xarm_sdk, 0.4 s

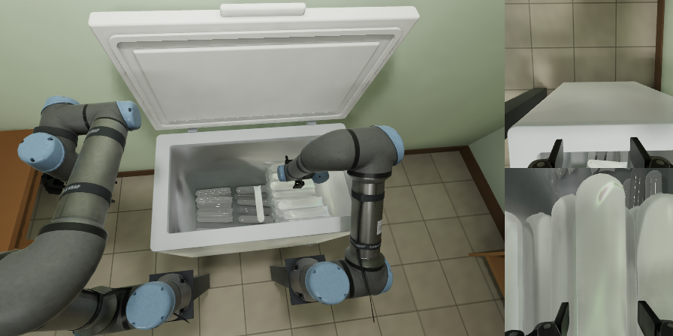R 472 -336 464, -21 16 -96, 98 0 -22, 64. L 351 409 910, 0 0 -100, 100 0 0, 64. Camera 78 1 1688, 38 -9 -92, -11 -99 5
right.set_servo_cartesian([472.4, -336.2, 464.3, -167.3, -8.9, 87.8])
right.set_gripper_position(623)
left.set_servo_cartesian([350.5, 408.5, 909.9, -179.9, 0.0, 89.8])
left.set_gripper_position(624)

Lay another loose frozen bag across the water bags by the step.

right.set_servo_cartesian([470.8, -334.8, 459.6, -167.0, -8.9, 87.8])
right.set_gripper_position(158)
left.set_servo_cartesian([350.5, 408.6, 909.8, -179.9, 0.0, 89.8])
left.set_gripper_position(619)
